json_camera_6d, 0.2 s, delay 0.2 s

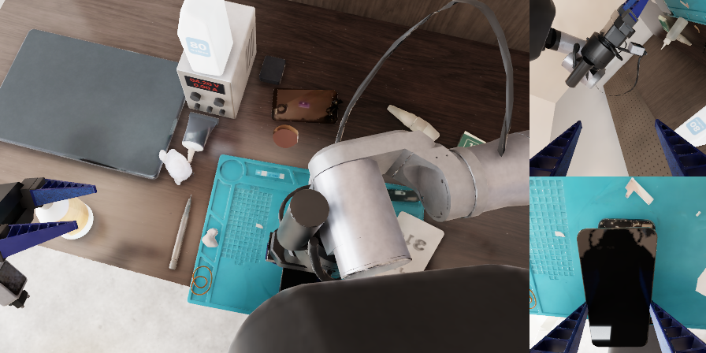R 61 134 709, -9 31 95, 98 17 4, 66. L -216 37 553, 99 -10 3, -7 -44 89, 82. Camera 777, 0 -33 -94
{"right": {"position": [0.061, 0.134, 0.709], "rotation": [0.147, -0.937, 0.317, 0.985, 0.168, 0.041], "gripper": 0.066}, "left": {"position": [-0.216, 0.037, 0.553], "rotation": [0.079, 0.891, 0.448, -0.073, -0.443, 0.894], "gripper": 0.082}}

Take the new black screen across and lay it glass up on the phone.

{"right": {"position": [0.063, 0.144, 0.740], "rotation": [0.189, -0.924, 0.333, 0.982, 0.178, -0.062], "gripper": 0.061}, "left": {"position": [-0.216, 0.037, 0.553], "rotation": [0.080, 0.891, 0.447, -0.073, -0.443, 0.894], "gripper": 0.082}}
